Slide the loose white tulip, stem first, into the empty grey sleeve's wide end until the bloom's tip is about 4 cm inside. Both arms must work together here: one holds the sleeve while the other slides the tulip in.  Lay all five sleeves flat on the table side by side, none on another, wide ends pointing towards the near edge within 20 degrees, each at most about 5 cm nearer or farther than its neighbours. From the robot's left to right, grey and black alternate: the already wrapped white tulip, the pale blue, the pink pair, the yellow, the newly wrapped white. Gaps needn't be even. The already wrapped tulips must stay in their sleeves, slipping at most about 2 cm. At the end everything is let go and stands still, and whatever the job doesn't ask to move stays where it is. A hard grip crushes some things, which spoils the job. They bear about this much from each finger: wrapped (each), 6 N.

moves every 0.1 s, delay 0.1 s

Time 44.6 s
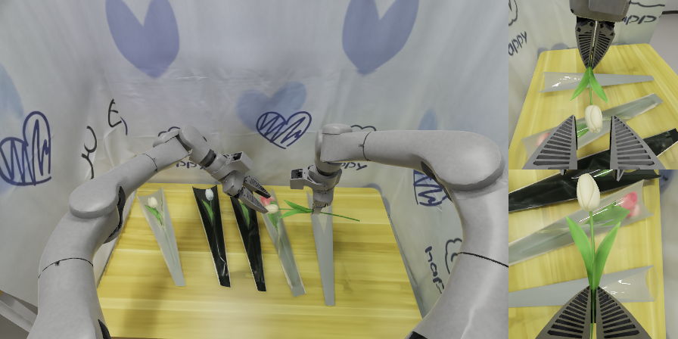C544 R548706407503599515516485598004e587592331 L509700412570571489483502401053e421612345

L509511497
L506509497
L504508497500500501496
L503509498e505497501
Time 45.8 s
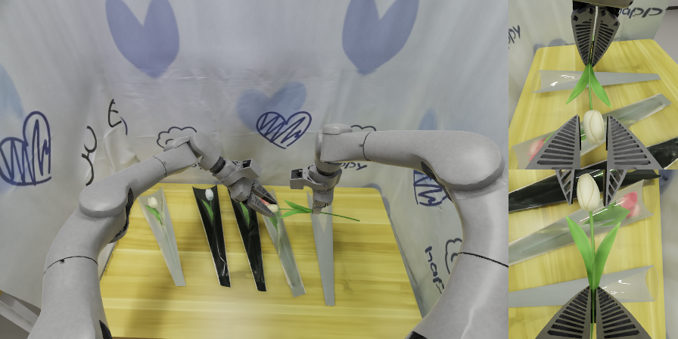C544 R548706407503599515516485598004e587592331 L514706411569572490483502401039e424612346

L500501498500500500493
L500501499499500500493
L499501499499500500493
L500501500500500500493
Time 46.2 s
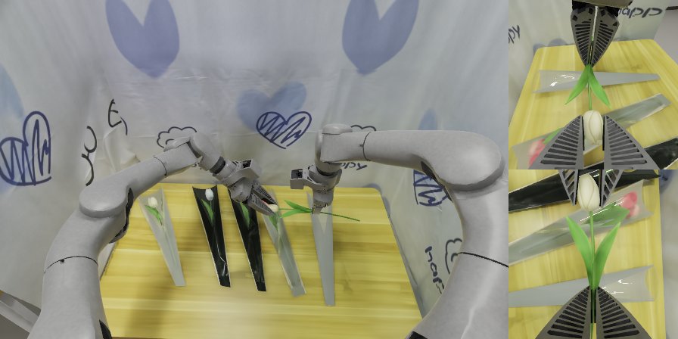C544 R548706407503599515516485598004e587592331 L514706410568572489483502401029e424613346

L500500500500500500494
L500500499500500500495
L500500499500500500495
L500500499500500500507
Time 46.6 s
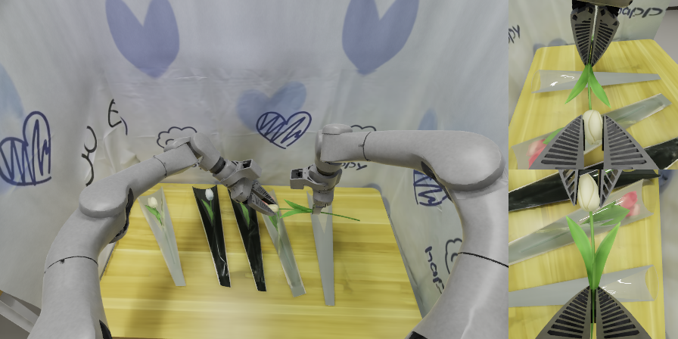C544 R548706407503599515516485598004e587592331 L515706410569572490483502401029e424613346

hold
hold
hold
R499500500500500500532
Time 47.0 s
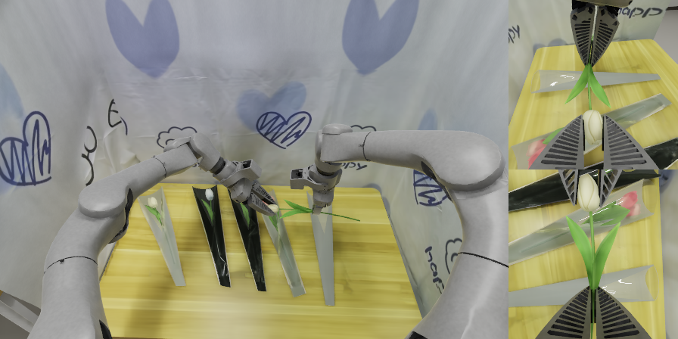C544 R548706407503599515516485598004e587592331 L515706410569572490483502401029e424613346

R499500500500500500532
R500500500500500500519
hold
hold
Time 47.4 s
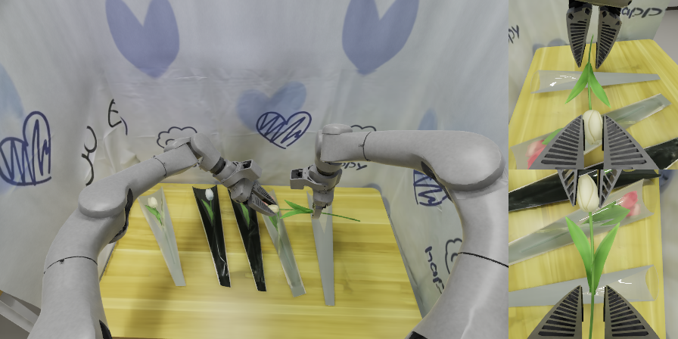C544 R548706407503599515516485598033e587591331 L515706410569572490483502401029e424613346

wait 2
R499485498500502500500
R499470496500504500500
R498475496
R497485498500504501509 L486493500500499503500
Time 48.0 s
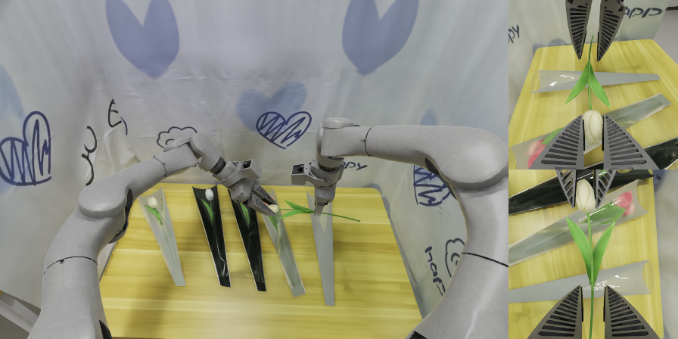C544 R549699407505599515519484597033e587589330 L515706410569572490483502401029e423611345

R497491496499508502509 L473487499500498505500
R498490498500509502505 L466482500501498505500
R500495500500511501509 L465482500501498505500
R500500500500513501509 L464482500500498506500
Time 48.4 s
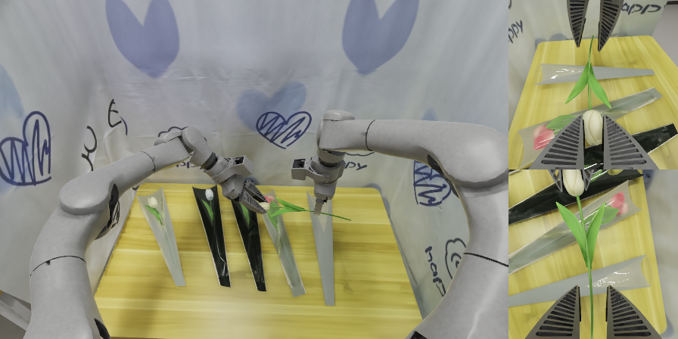C544 R549696406504599514531485594045e586588330 L503700409564576491485501401029e416606343

R500504498500513501506 L465482500500498506500
R501506498500512502509 L466482500501497505500
R501507498500513502508 L465482499501497505500
R502507498500513502505 L465482499501498505500
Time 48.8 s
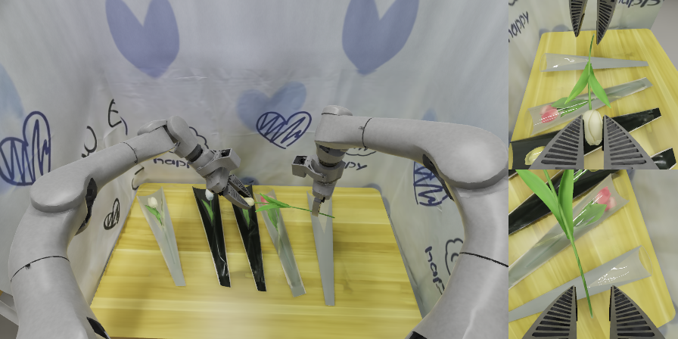C544 R550698406505599515548485587056e585591332 L490694409559581493489500401029e409599339

R502507498500513502508 L466482500501498506500
R502508499500513502508 L465482500500497506500
R503508499500513502505 L466482500500497505500
R503509499500513502508e498500501 L466482500501498505500
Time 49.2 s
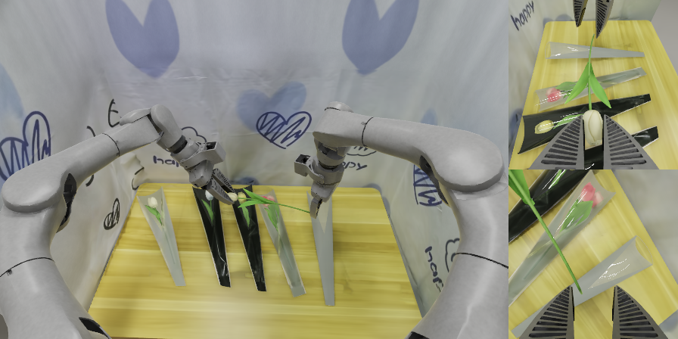C544 R551700406506599515562485577064e585594333 L477687409553585495492499400029e404592334

R503509499500513503508e498496500 L466482499501498506500e493480488
R501504505503512502505 L466482499501498506500e495479488
R500505505503512502507 L469477500501498504500
R502509503502512503506 L468478500501498504500
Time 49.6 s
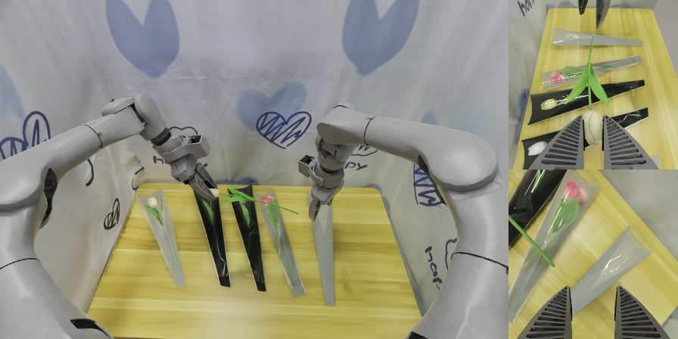C544 R552703406506599515574485565072e585595333 L465682408547588497494499400029e401587331

R501509502502512504500e502497498 L466482500501497505500
R501510503502513504506e503495497 L466482500501497506500
R501506507503512503506 L466482499501497506500e502479490
R501507507503512503500 L467482499501498505500e509473491
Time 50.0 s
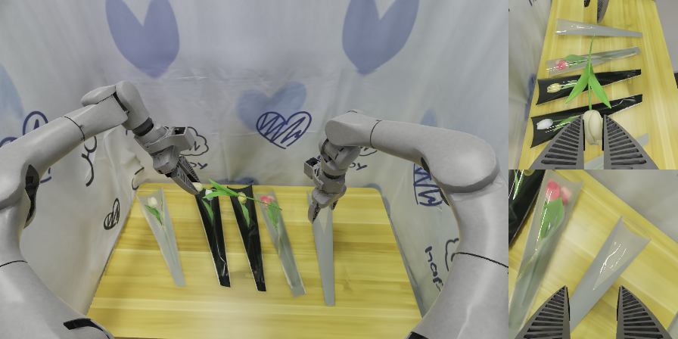C544 R554707406505599516585487551079e587595332 L451676407540592498498499400029e399582326

R503510505503512503506 L471473504502499504500
R503512504503513504506 L471471505503499505500
R502512502502512504500 L472475503502499505500
R502508501501507502500 L484482503502500503500
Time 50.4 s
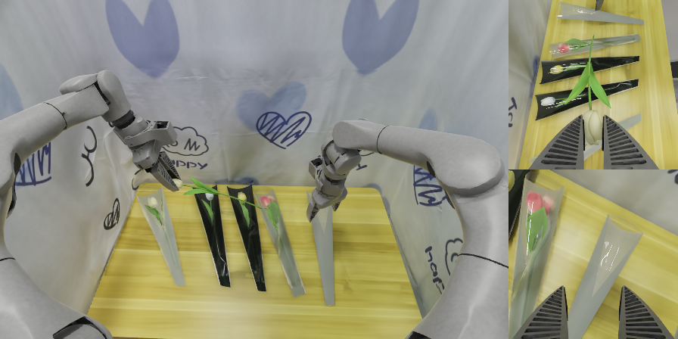C544 R555710408504598520594489533086e590596331 L436670406533594499502498400029e403572323

R502511501502510503505 L497487505503501501500
R503516502503516505505 L502495502
R505519503504517506500 Le507496501
R505517504504514505500 Le509495502
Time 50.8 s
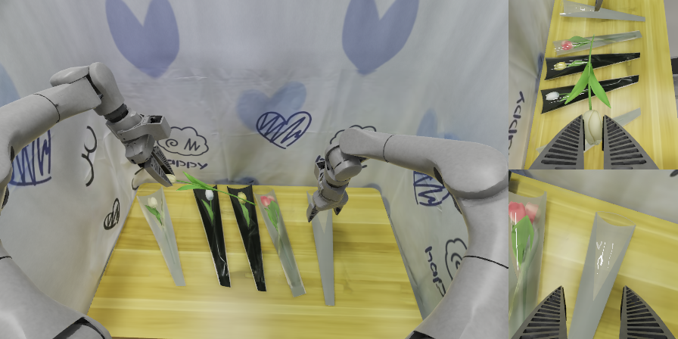C544 R557715410503597524598492516090e594599329 L434667407532595500502499400029e406568322

R504514502502512504500 L502496503
R502512501502510504500 L502497503
R502511501502508503500e510511495 L498501501
R502509500501506503500 L498502500
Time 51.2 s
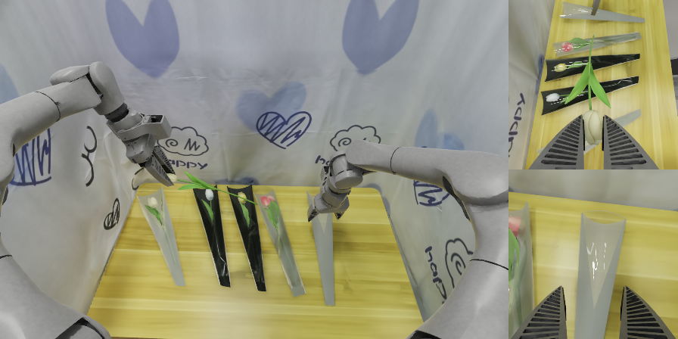C544 R559720411503596527600496503090e598602327 L435666408532595501501501400029e407567323

R499506501501505503500 Le510495503
R498505501501505503500 Le511494503
R498505501501505503500 L503495503
R499506501501505503500
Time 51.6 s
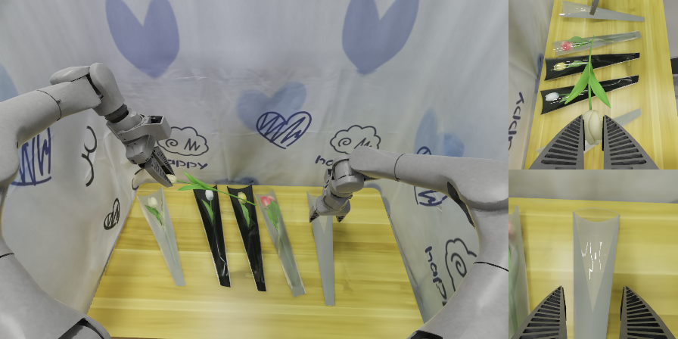C544 R560722411502596528600499496090e600604325 L436666408532595501501501400029e409566323

R499504501501504502500 L498501499
R498502500 L498501499
R498501499
R498501499
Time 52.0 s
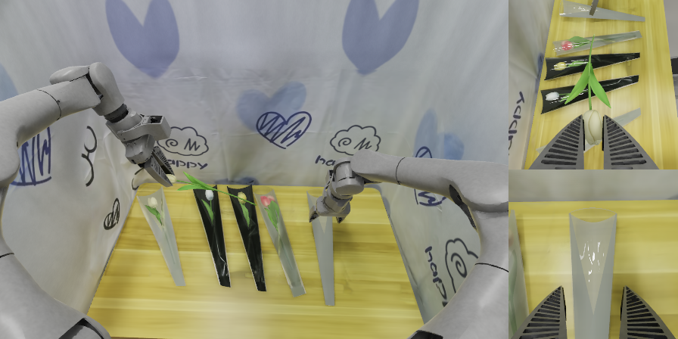C544 R560722411502596529600500494090e601605325 L435666407532595501501501400029e410566323

R498501500
R498501500
hold
hold
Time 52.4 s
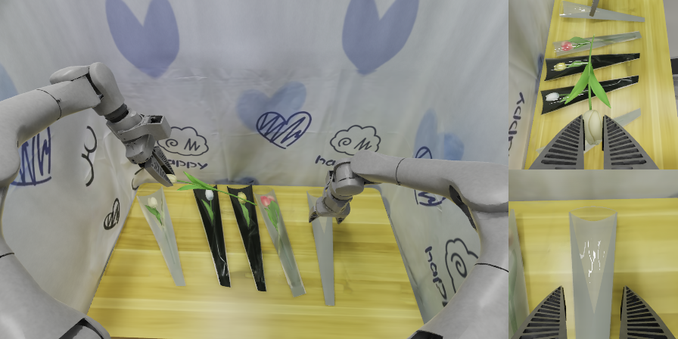C544 R560723411502596529600500493090e601606325 L435666407532595501501501400029e410566323

hold
R499509501
R499516502
R501514502
R502512502
R502511503
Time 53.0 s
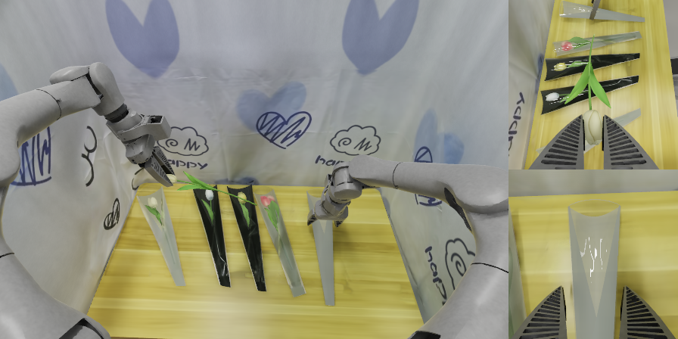C544 R559728411501596529600501492090e600608326 L435666407532595501501501400029e410566323

R502511502
R503509502500500499500
R503506502
R502505502
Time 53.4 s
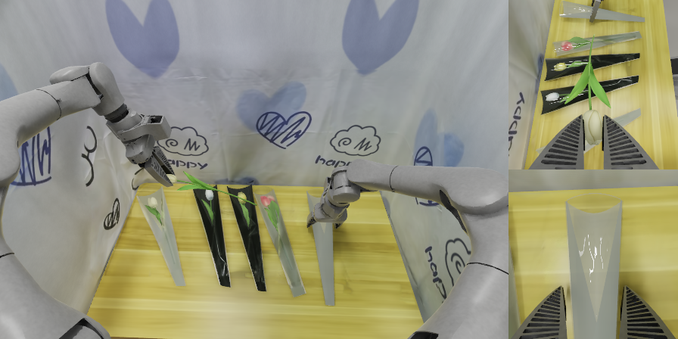C544 R559731411501596528600501492090e600610326 L435666407532595501501501400029e410566323

R501505501
R502505501
R502505502
R502506502
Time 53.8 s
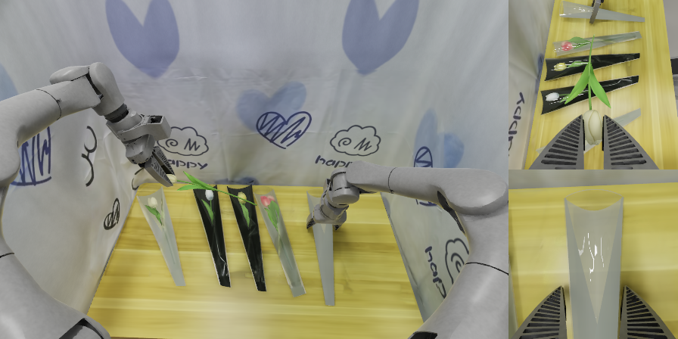C544 R559733411501596528600501492090e599611327 L435666407532595501501501400029e410566323

R503504502e501506499
R503502502501500499484e502505499
R504501501500500499484
R503501500500499499492
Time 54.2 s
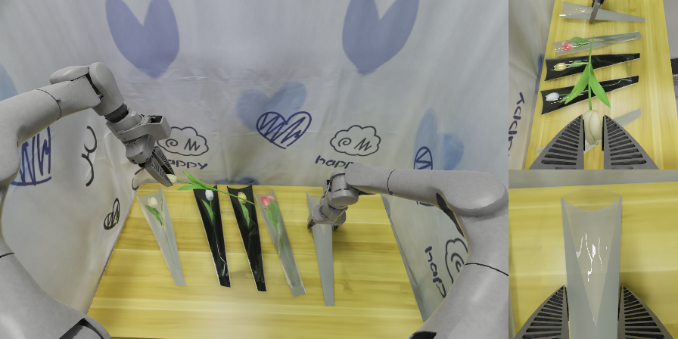C544 R559734412501596529600501491080e599612327 L435666407532595501501501400029e410566323

R502501500500499499494
R501501499500499499494
R501501499500499500494
R501500499500499500504
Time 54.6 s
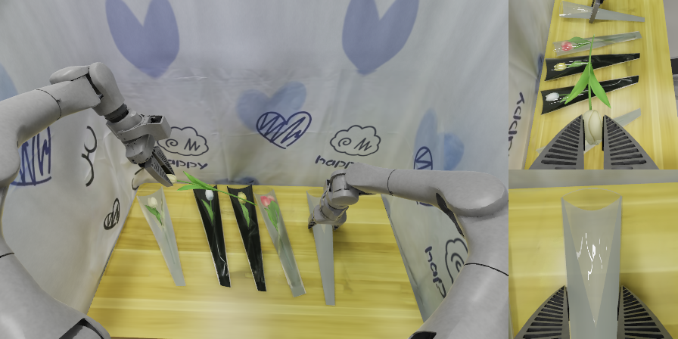C544 R559734412502596529600501492080e599612327 L435666407532595501501501400029e410566323

R501500499
hold
hold
R500478496
R500456492
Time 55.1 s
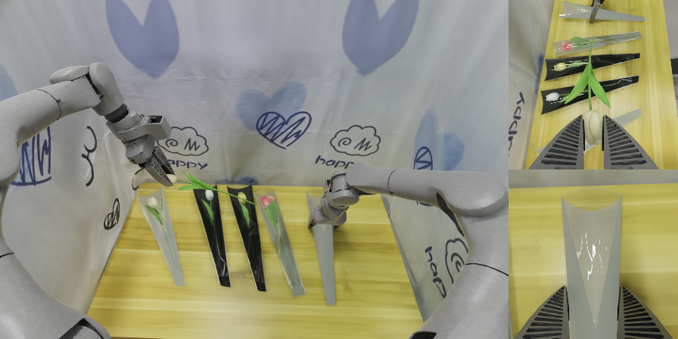C544 R560732411502596528600500493080e600610326 L435666407532595501501501400029e410566323

R498451497501496501500
R498458501502493501500
R498473507502488500500e505495495
R498484511502484500500e502502499
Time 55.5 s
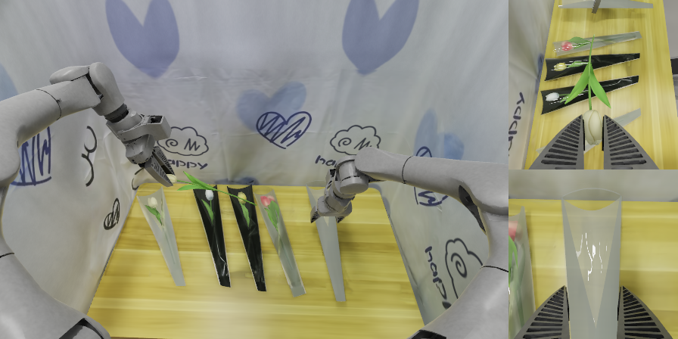C544 R558716410499595530600500504080e603604323 L435666407532595501501501400029e410566323

R499495509501482501500
R498498508501481501500
R496497508502481501500
R496498507502481501500
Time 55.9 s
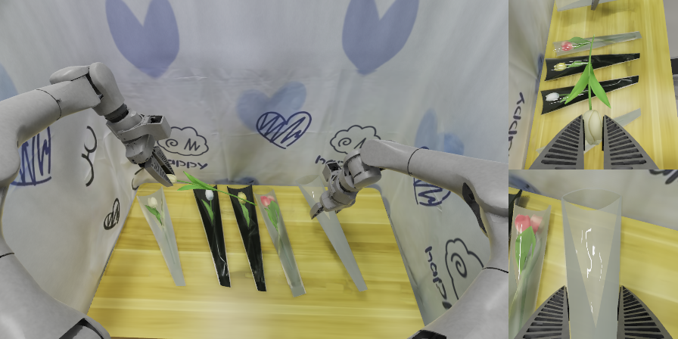C544 R558715414490595530595500531080e603605323 L435666407532595501501501400029e410566323

R495497506501481501500
R495497506501481501500
R492496505501481502500e500505501
R492497504502481502500e501506500
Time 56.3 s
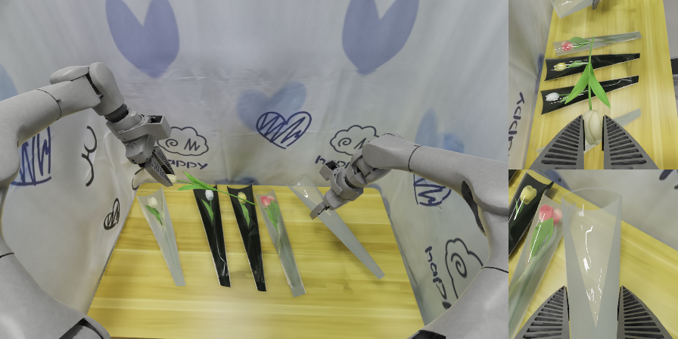C544 R556714415481594528582500557080e602605323 L435666407532595501501501400029e410566323

R493498502501481502500
R492498502501480502500
R492497502502480502500
R491496501502480503500
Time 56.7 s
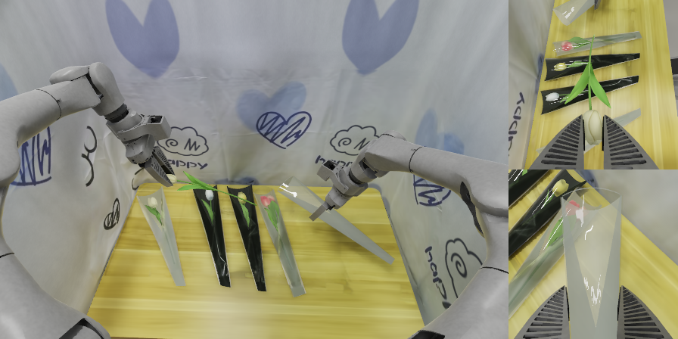C544 R553714415472593522563501578080e602606324 L435666407532595501501501400029e410566323

R491495500502480503500
R491496499502480502500
R490498496501480502500
R490498495501480502500e496512505
